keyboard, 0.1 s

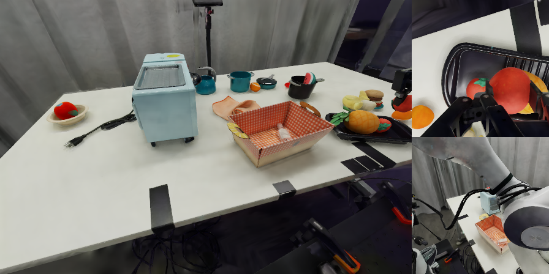R 574 246 442, 1 100 -4, -100 2 3, 43. Camera 393, -2 63 78, 100 4 0

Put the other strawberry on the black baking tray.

> d8 f11 s1 q2 j1 x40
